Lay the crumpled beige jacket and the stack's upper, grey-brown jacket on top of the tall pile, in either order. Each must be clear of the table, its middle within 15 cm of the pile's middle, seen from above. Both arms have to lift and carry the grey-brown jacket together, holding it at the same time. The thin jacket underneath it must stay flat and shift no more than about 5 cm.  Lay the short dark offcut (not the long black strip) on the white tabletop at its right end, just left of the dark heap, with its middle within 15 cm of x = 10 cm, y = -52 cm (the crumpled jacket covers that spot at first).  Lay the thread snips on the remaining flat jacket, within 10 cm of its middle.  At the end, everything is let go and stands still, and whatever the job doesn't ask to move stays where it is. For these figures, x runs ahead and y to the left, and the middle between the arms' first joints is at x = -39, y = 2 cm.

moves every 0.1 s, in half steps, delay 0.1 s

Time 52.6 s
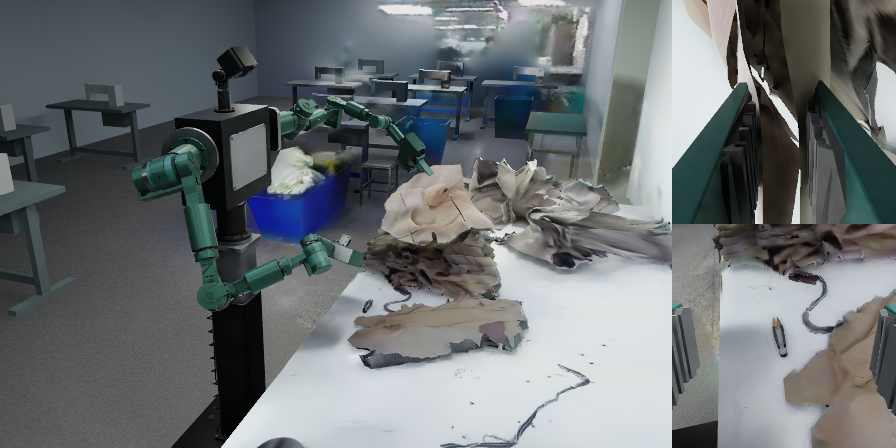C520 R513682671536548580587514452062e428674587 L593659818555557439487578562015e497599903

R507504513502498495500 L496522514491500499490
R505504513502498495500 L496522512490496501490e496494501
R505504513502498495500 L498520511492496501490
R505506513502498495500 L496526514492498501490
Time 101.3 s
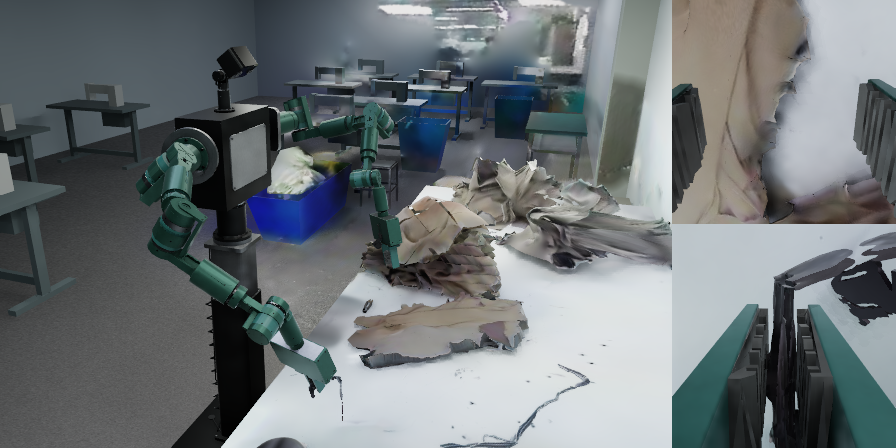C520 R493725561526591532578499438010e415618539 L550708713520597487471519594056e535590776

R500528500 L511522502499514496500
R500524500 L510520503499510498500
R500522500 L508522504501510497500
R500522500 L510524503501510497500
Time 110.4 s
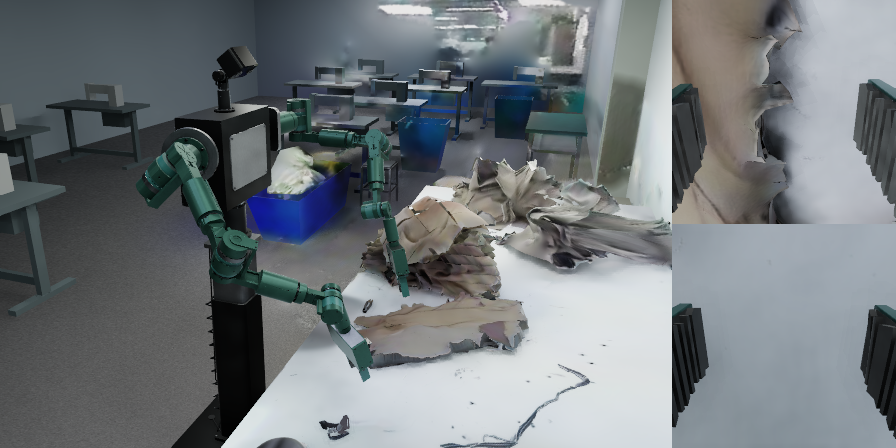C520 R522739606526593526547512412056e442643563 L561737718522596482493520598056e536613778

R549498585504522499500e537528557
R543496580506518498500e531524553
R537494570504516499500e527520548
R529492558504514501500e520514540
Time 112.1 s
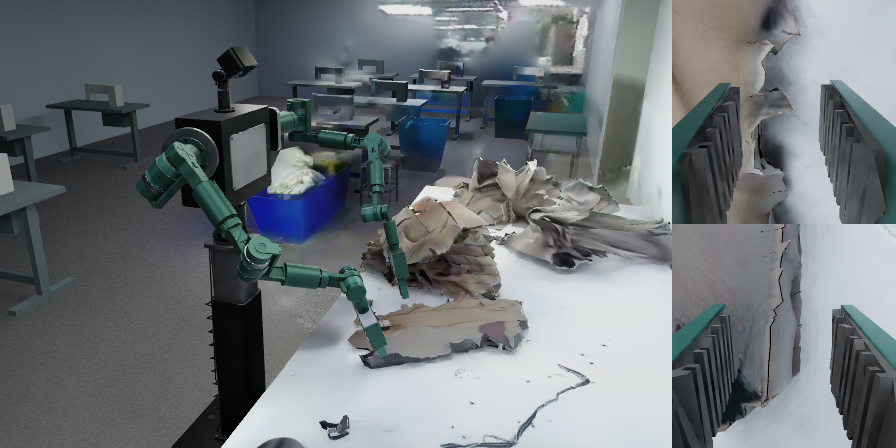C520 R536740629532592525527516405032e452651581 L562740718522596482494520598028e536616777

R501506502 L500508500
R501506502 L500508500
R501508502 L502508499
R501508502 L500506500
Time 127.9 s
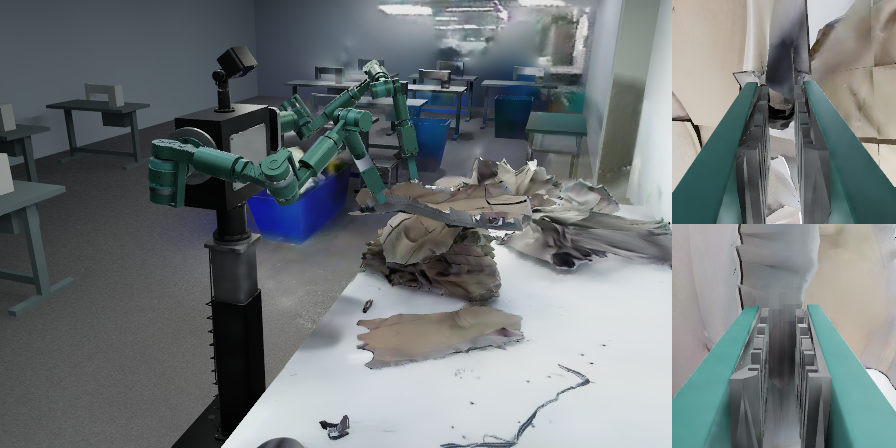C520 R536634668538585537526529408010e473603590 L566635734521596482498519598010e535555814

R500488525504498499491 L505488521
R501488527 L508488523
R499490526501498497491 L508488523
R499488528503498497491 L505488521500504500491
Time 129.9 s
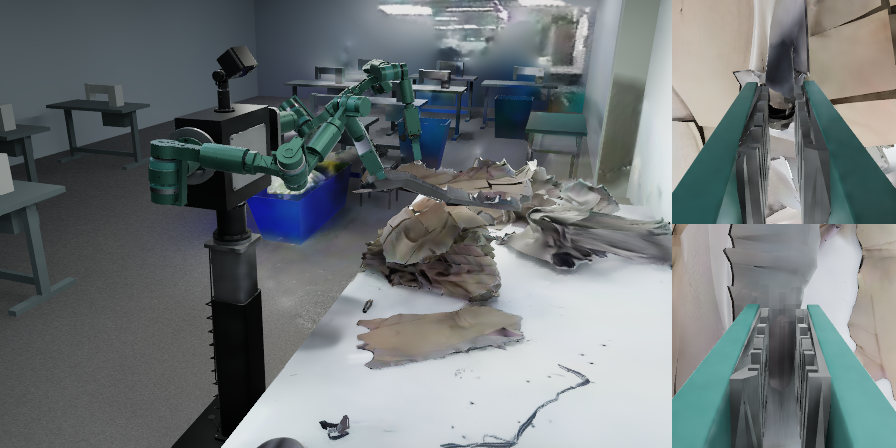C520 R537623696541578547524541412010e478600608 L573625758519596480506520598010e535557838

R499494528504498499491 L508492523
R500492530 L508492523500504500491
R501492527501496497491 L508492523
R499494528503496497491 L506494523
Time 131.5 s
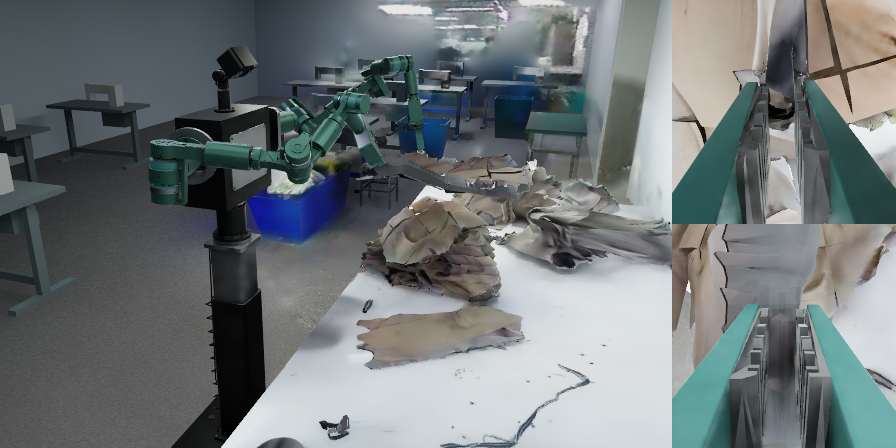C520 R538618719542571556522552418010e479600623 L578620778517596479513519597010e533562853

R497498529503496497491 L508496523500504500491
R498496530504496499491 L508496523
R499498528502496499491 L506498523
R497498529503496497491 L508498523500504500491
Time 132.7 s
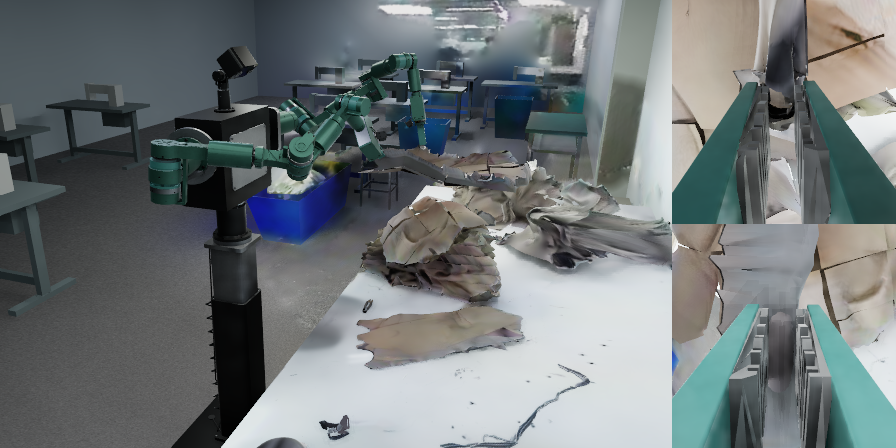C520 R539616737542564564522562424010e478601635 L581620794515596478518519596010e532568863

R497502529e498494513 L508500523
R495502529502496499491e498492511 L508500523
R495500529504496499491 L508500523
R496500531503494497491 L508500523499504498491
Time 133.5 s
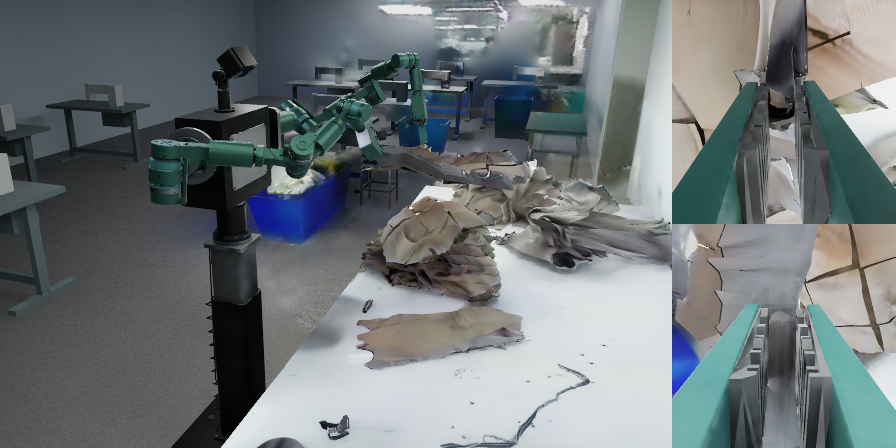C520 R539617748541560568520567429010e476601641 L584620803514596478520519596010e531572868

R495504529503496497491 L507502521500504500491
R495504529504496499491e496492512 L508502523
R496504531504494499491e496490512 L508502523
R495502529501496497491 L508504523499502498491
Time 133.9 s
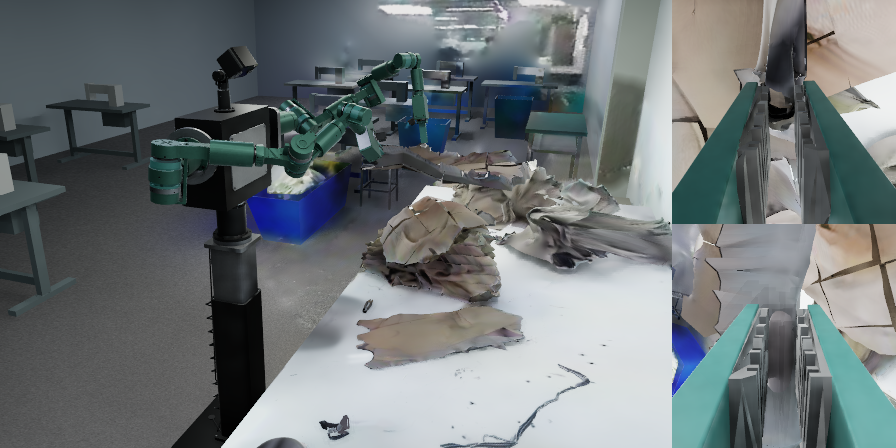C520 R539619754540558571520570432010e475602645 L585621808514597478522519596010e530574870

R494502530503496497491 L510504522
R495504529 L510502522499502498491
R497504527504496499491 L507502521
R496510525 L507510519
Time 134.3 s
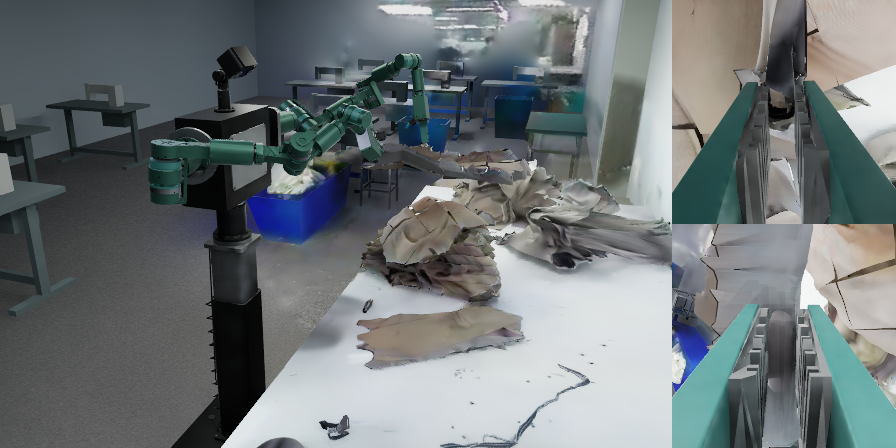C520 R539619760540555573521572434010e474602649 L586622813514596477524519595010e529577872

R497520520 L506518517500502500491
R497522520501498497491 L506520517
R498522520 L506520517
R497522520502498499491e496504508 L506520517
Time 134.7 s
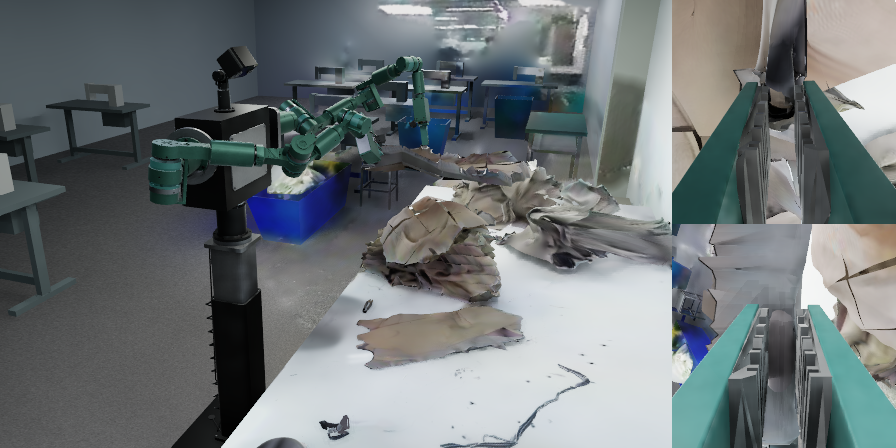C520 R539623764540553574521574436010e473604652 L587626817513596477525519595010e529580875

R497520520e496502508 L506520517499502498491
R496520518502496499491 L508520516
R496514514 L507514513
R498520505 L504516505
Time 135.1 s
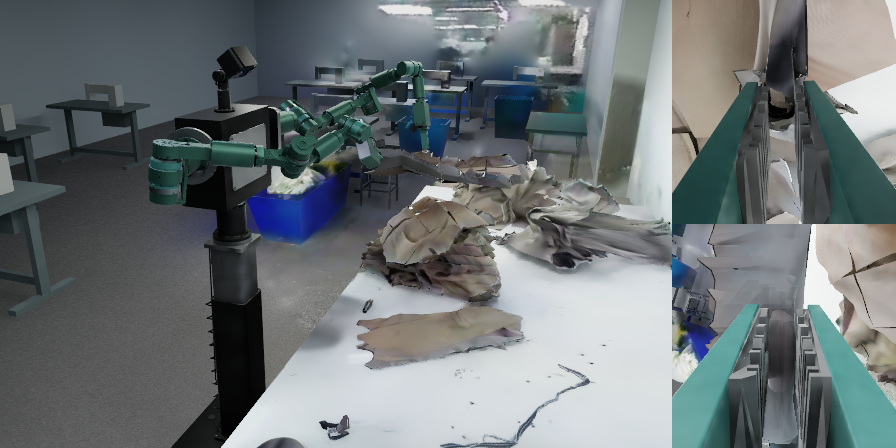C520 R539627768539552576521575438010e472606653 L588630820514596477526519595010e528584877

R496526501 L503522501
R496530501 L503524501
R497528499497500497491 L503526501
R497528499 L503526501
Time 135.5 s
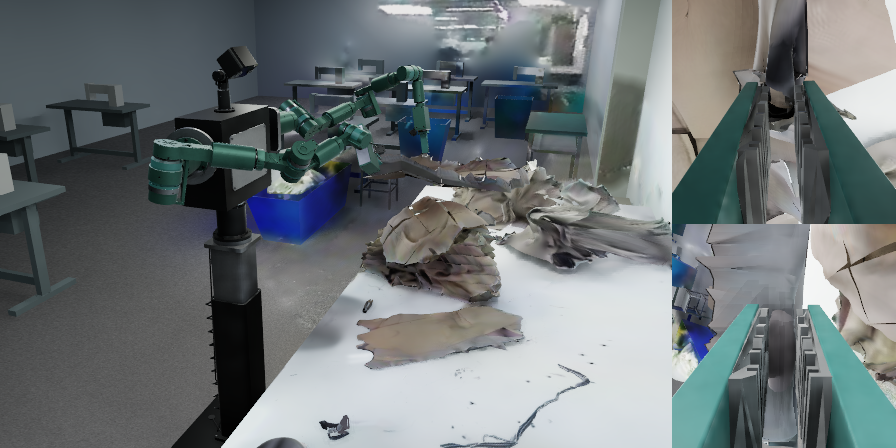C520 R539632768540552575520575437010e472609653 L588635821514596477526519595010e528587878

R497528499 L503524503
R497530499e501506496 L501526504
R498526501e501502496 L503524501
R497526499496498499491 L503522501
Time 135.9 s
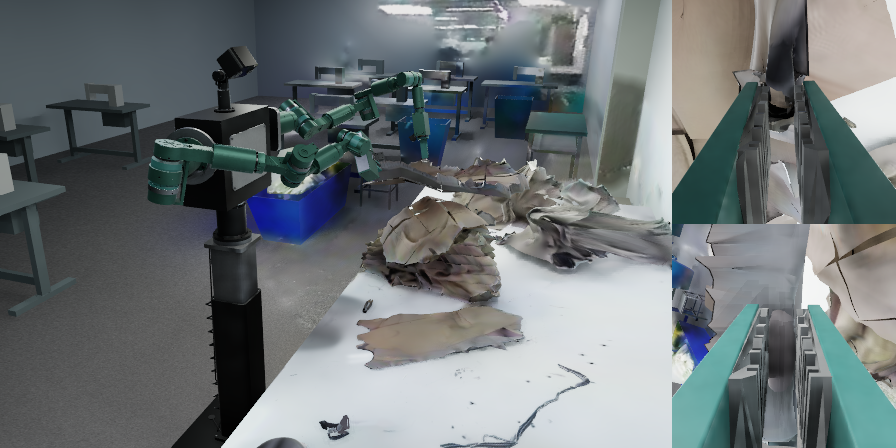C520 R538639768540553575520575437010e472611652 L588641821514596477526519595010e527590880

R497528497494500500491 L503522503
R497528497 L501522504
R497528497495498498491 L501524504
R497528497 L503522503
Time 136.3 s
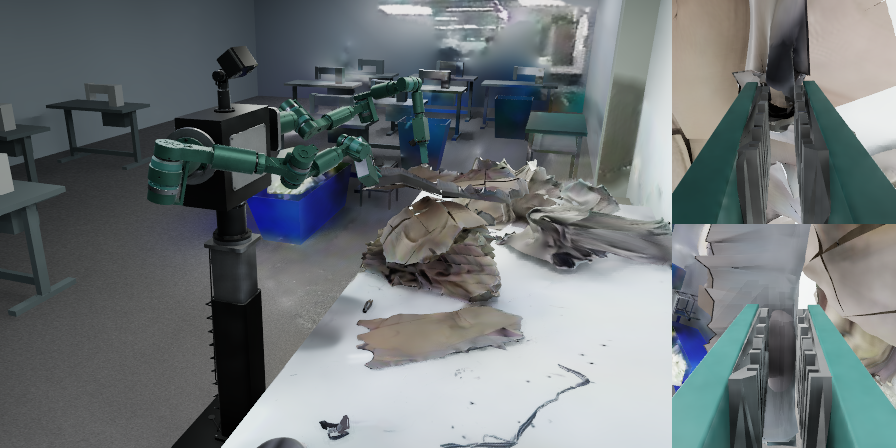C520 R538645767540555573519573434010e472613652 L588646822514596477525519595010e527593881

R499528496495500498491 L503522503
R499528496 L503522503
R497524497495500498491 L503520503
R497526497 L501520504
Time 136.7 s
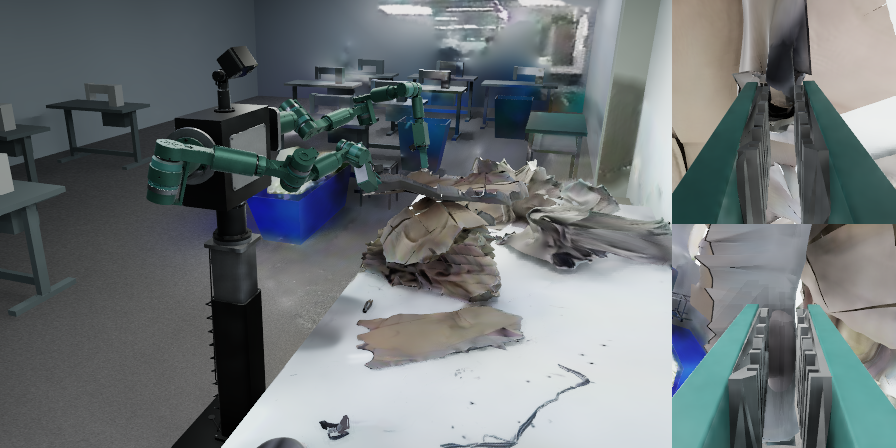C520 R538650766541557571518572433010e472615652 L589650823514596476525520595010e526595882

R497528497 L501520504
R496530495496498499491 L503520503
R498528494 L503518503
R499528496495498498491 L501518504
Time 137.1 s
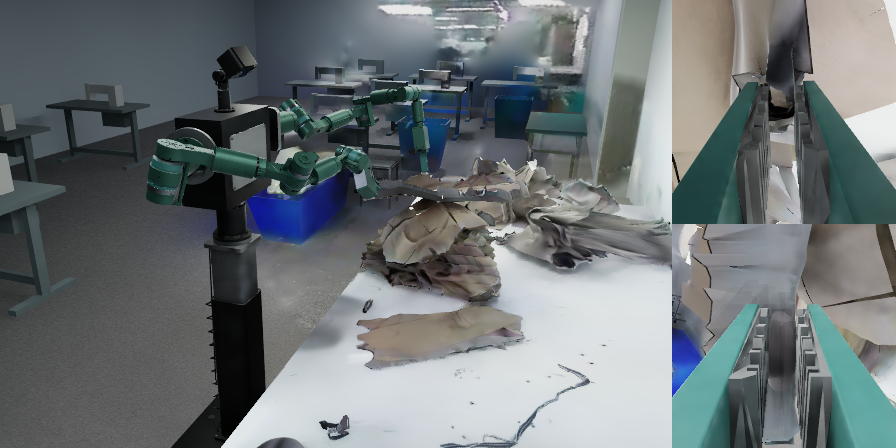C520 R538655765541558570517571432010e472617652 L589654824514596476524520595010e526597883

R497528497 L501520504
R497528497496498499491 L503520503
R497528497 L503518503
R497526497 L501518502
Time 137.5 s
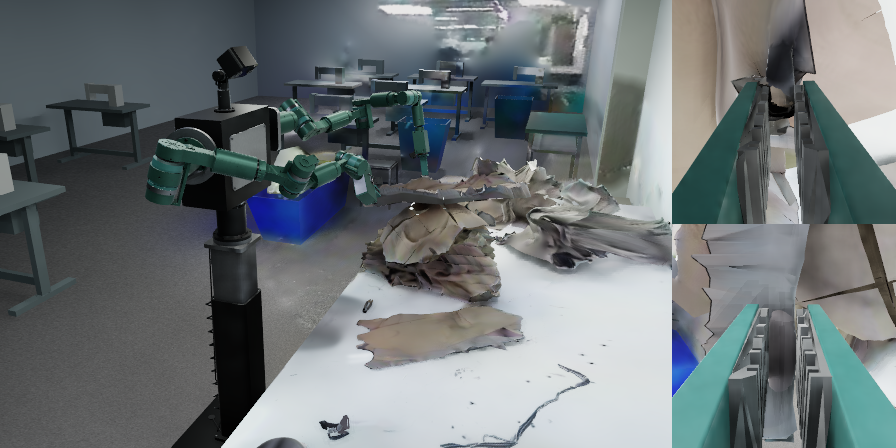C520 R538662764541560569517569430010e471620652 L590658825514596476525520595010e525598884

R499528496497500497491 L501520502
R499528498 L503520501
R497528499497500499491 L503520501
R497530497 L501520502
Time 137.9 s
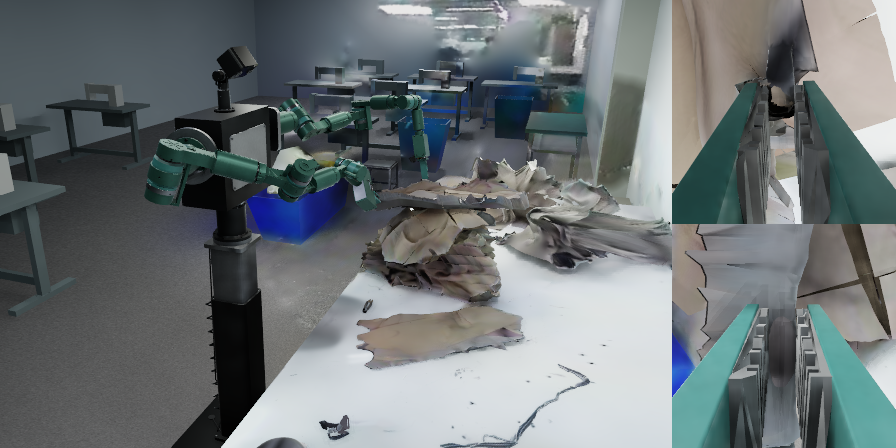C520 R538668764542560568517568429010e470623652 L590663826515596477524519595010e524600884

R497528497496498499491 L501520502
R499530496 L501520502
R497526499 L501518502
R497526499 L501520502
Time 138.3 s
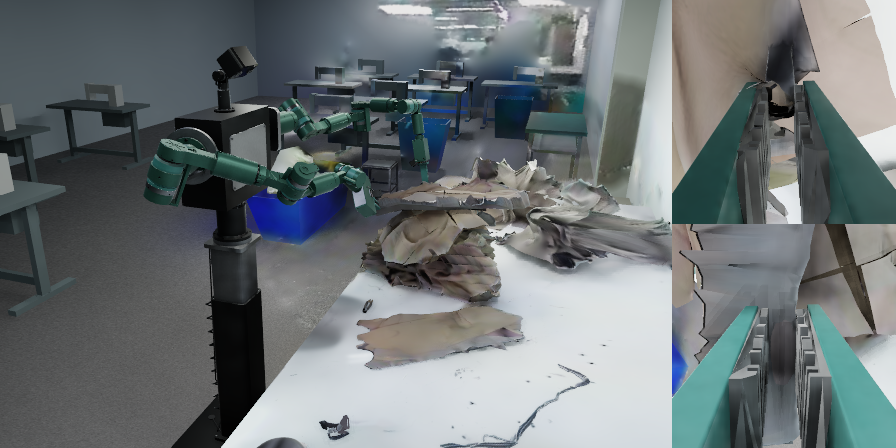C520 R537673763542561567517567428010e469625652 L591667827515596477525519595010e524601885

R499528498502498499491 L500522500
R499528498 L500522500
R497528499502500499491 L500520500
R497524499504498499491 L499518498
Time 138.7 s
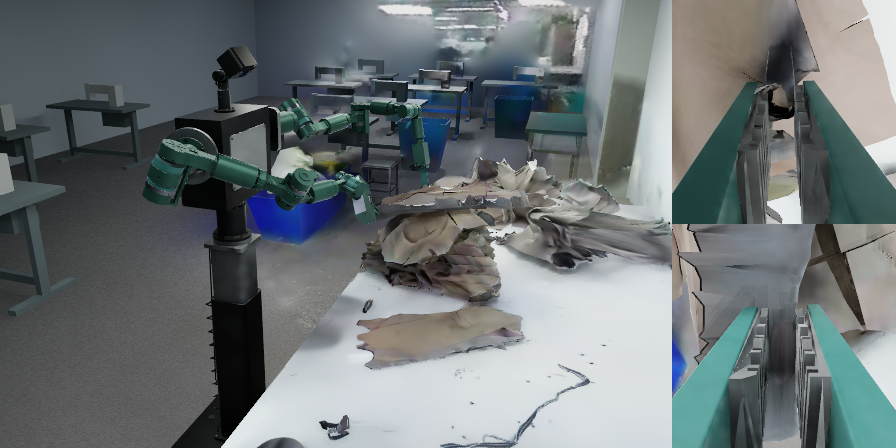C520 R537679763542560568518568429010e468629652 L591672828516596477526518595010e523602885

R499522498 L499516498
R499520498 L500514500
R498516501502500499491 L500512500
R498514501 L499512498
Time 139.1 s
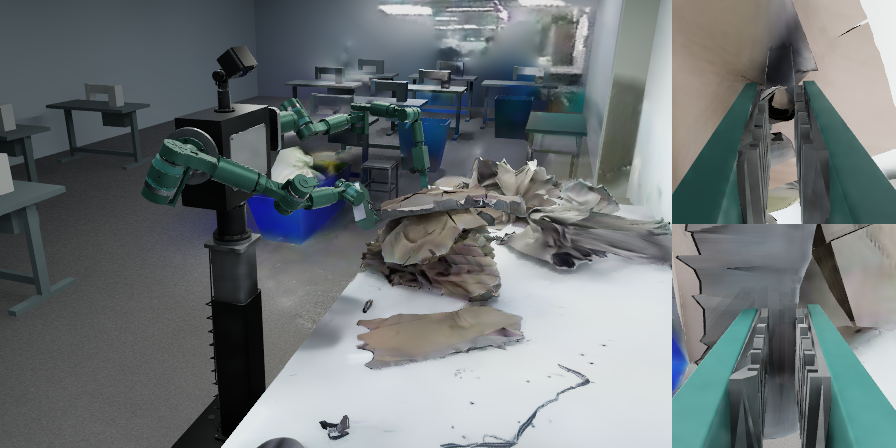C520 R537684762541559569519568430010e467632652 L591675828515596477527518595010e523603885

R498514501503498501491 L501512497
R498512501 L501510497
R498510501504498499491 L499508498
R500508500506498498491 L499508498
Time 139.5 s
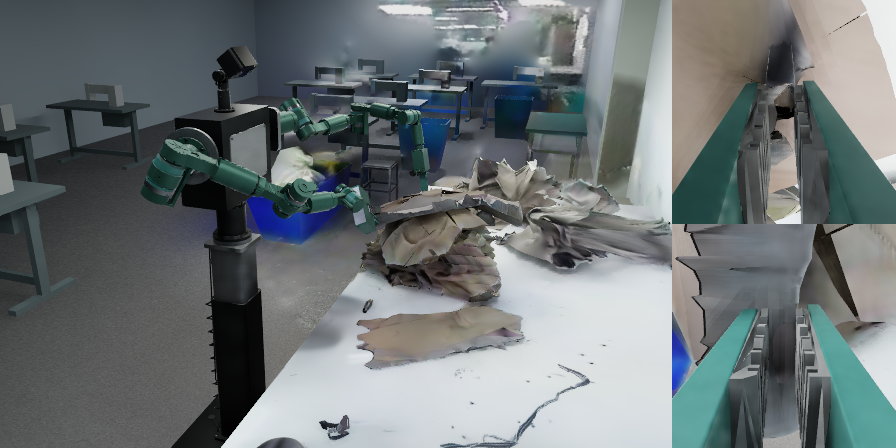C520 R537686762540558571520570431010e466635651 L591677829515596478527518595009e523603885

R500510500506498500491 L499508496
R498508501 L501506496
R498508501504498499491 L501506497
R500506500 L499506498
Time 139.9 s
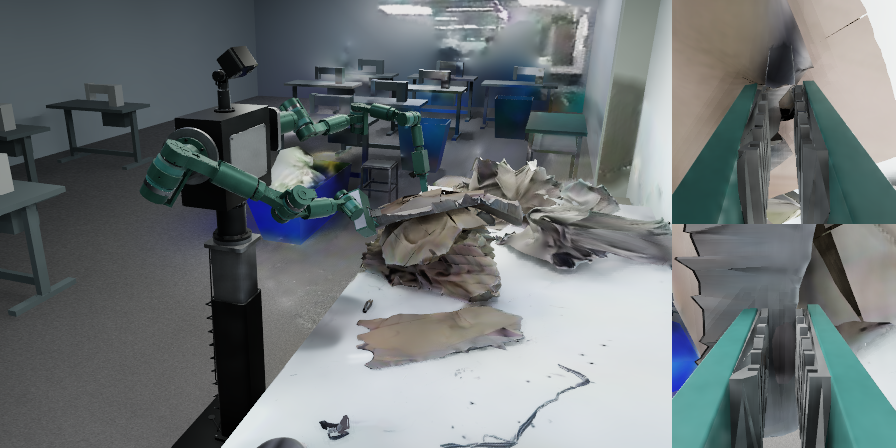C520 R537688762540555573522572434010e465638651 L591679829515596477527518595009e523603885

R500506500504498501491 L499506496
R498506501 L499506496
R498506501 L499504498
R500504500502498499491 L499504498
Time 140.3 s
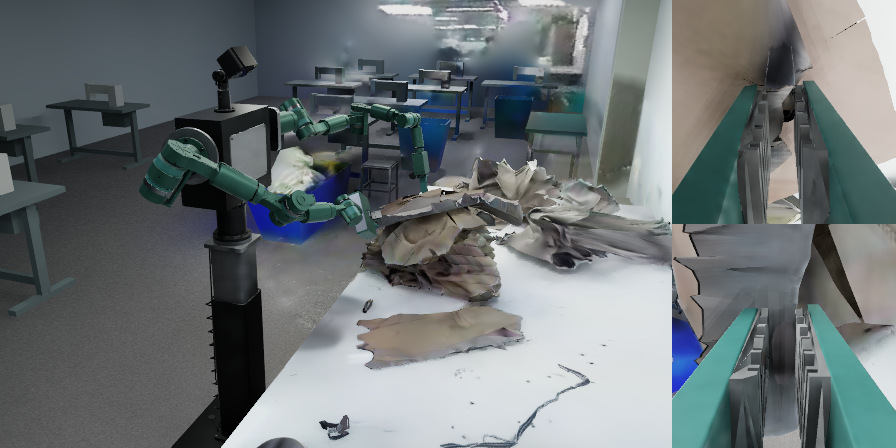C520 R537689762539553575522573436010e464640651 L591680828515596477526518595009e523604885

R500504500504498499491 L499504498
R499504503 L501504497
R498506501504500501491 L499504498
R500504500 L499504498
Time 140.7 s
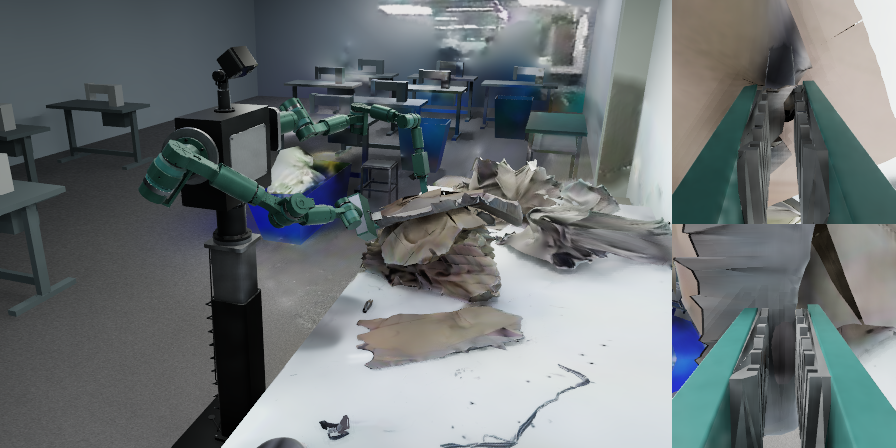C520 R537690762539551577524575438010e463642651 L591681829516596477526518595009e523604885

R500506500503498501491 L499506498
R498504501 L499504496
R498504501502500499491 L499504498
R498504501504498499491 L499504498
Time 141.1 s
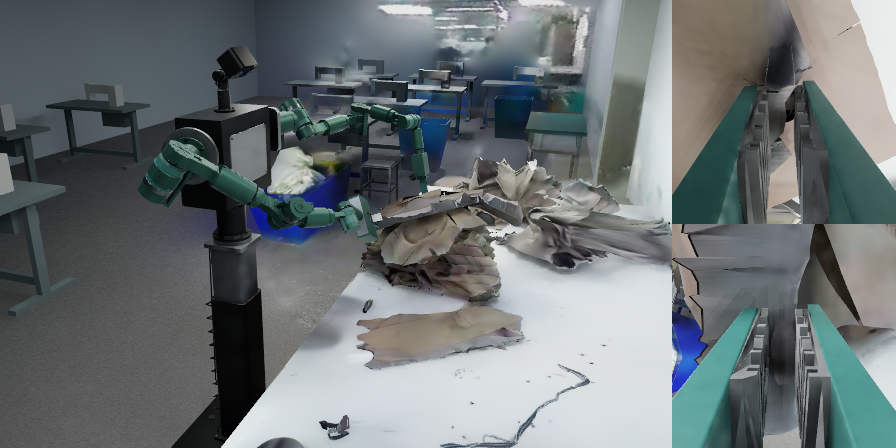C520 R537691762539550578525576439010e462643651 L591681828516596477526518595009e523604885

hold
hold
hold
hold
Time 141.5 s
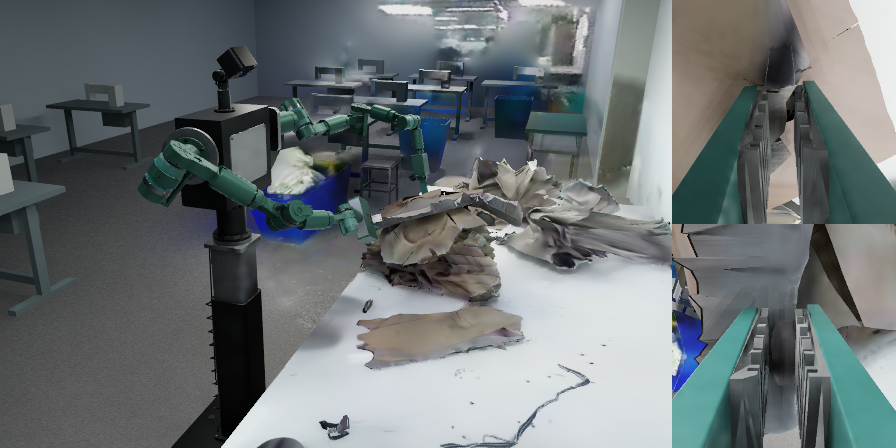C520 R537691762538549579525576441010e462645651 L591682828516596477526518595009e523604885

hold
hold
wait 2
R500500500500500500521 L500500500498500501521
R500500500500500500521 L500500500498500501521
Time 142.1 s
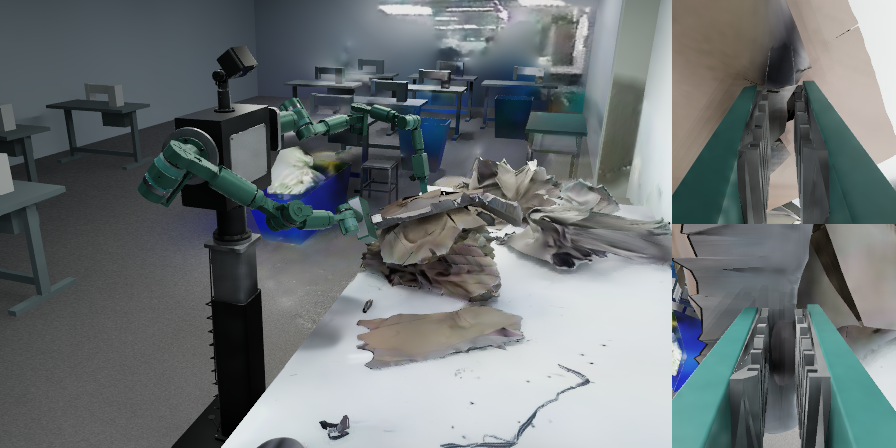C520 R536691762538549579526576440015e462645651 L591682828515596476525519595015e523604885

R502500499501502502515 L500500500500502500515
R502500499
hold
hold
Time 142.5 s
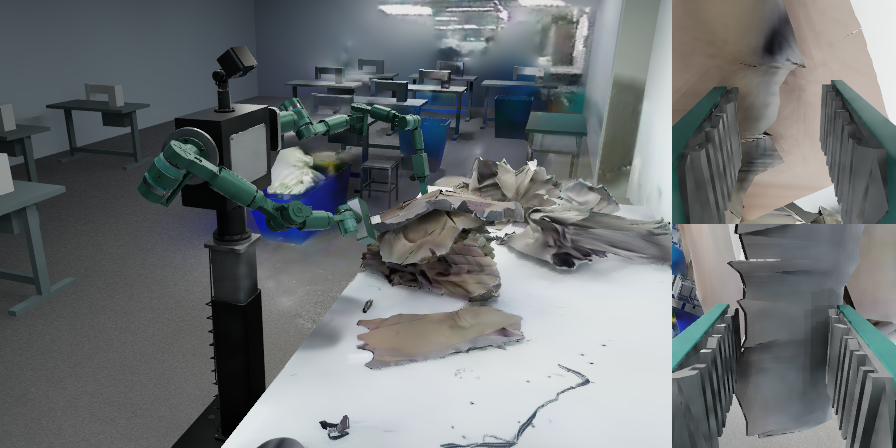C520 R535693762537550579525576440030e461645651 L591682828515596476525520595029e523604885

hold
hold
hold
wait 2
R496496495 L499490504500500500514
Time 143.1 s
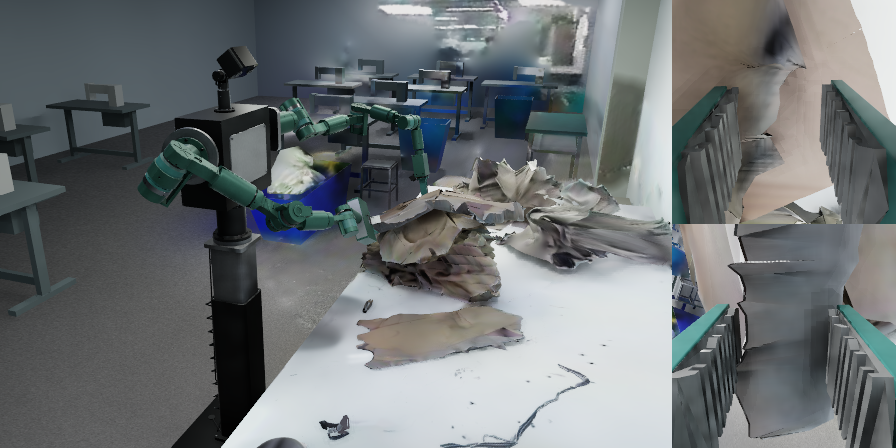C520 R535693762537550579524576440030e462645650 L591682828515596476525520595029e523604885

R490490491 L498478507500500500514
R491490486 L500474506500500500506
R493492486 L501474508
R494496489 L500480506
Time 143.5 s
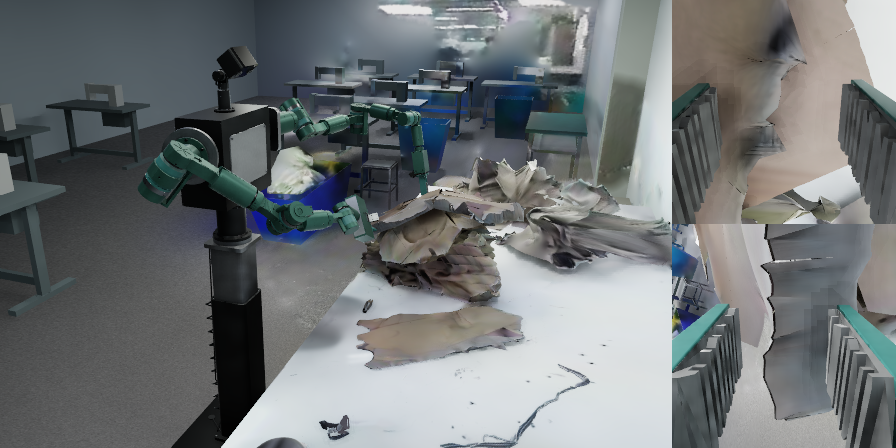C520 R533689761537549579524577441030e463646646 L590677829515596476526520595044e523604886

R493494487 L497480503
R491490486 L497476503
R490490484 L497472503
R490490484 L497472503502498499500
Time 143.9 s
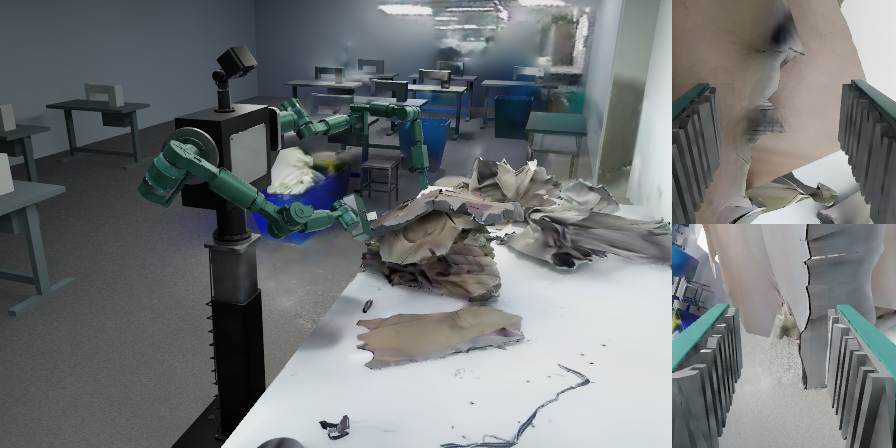C520 R531687759537548579524577441030e464646641 L590672830515596476526520595044e522604886

R492490484 L497474503
R490490484 L497472503
R490490484 L496472506501498502500
R493494486 L497480503
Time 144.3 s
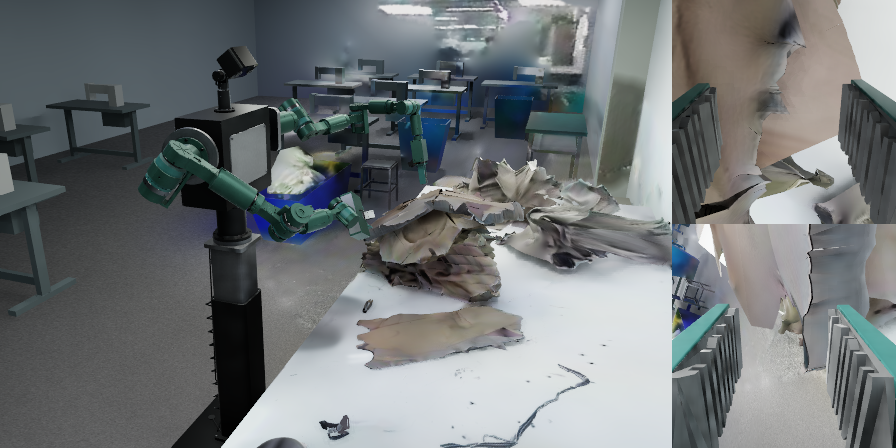C520 R529685755537548579525577441030e465646635 L589666830515596477525519595044e522603887

R493494486 L494484494500496500500
R490492484 L487482488500494500500
R491490482 L485482486501496502500
R491492480 L486484486501496502500
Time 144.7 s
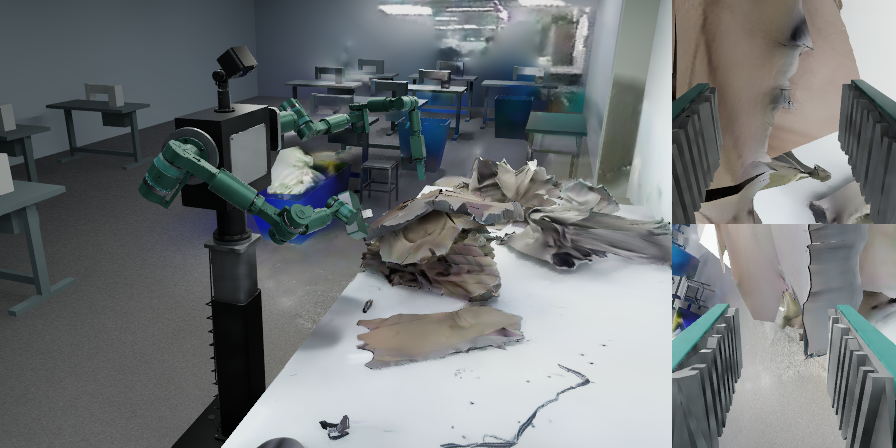C520 R527683752537548579525577441030e466646631 L587663829514596478521519596044e522603886

R491492482 L486482486501494502500
R491492482 L485482486503494501500
R491492482 L486484484503494501500
R492494484 L489486487
